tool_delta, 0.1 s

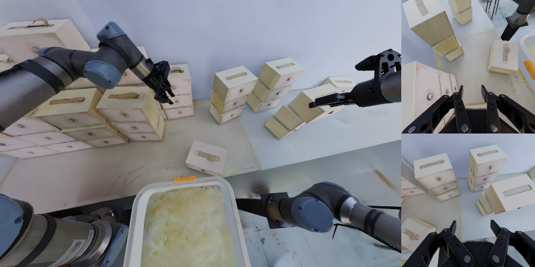R 489 326 324, -3 88 48, 100 0 7, 88. L -144 431 456, 43 90 6, -8 10 -99, 49. Camera 765, 2 87 50, 100 -2 0

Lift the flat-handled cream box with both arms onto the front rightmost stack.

L509578587496495510501
